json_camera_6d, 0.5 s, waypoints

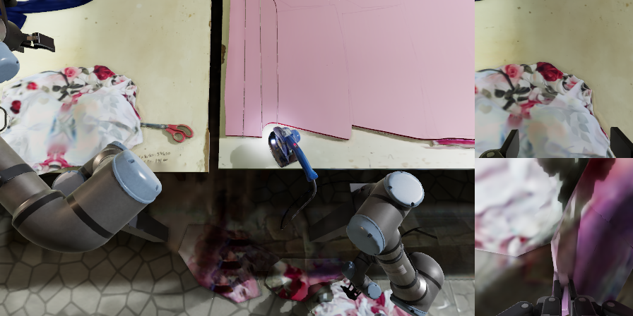R 646 686 1715, -3 14 99, -76 -65 7, 9. L -577 -318 851, 0 -11 99, 100 -1 0, 87. Camera 1979, -1 -37 -93
{"right": {"position": [0.646, 0.686, 1.715], "rotation": [-0.653, 0.747, -0.123, -0.757, -0.650, 0.067], "gripper": 0.009}, "left": {"position": [-0.577, -0.318, 0.851], "rotation": [-0.015, -0.994, -0.106, 1.000, -0.015, -0.001], "gripper": 0.087}}

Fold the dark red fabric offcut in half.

{"right": {"position": [0.630, 0.680, 1.691], "rotation": [-0.608, 0.793, -0.041, -0.794, -0.606, 0.041], "gripper": 0.000}, "left": {"position": [-0.577, -0.318, 0.851], "rotation": [-0.015, -0.994, -0.106, 1.000, -0.015, -0.001], "gripper": 0.087}}
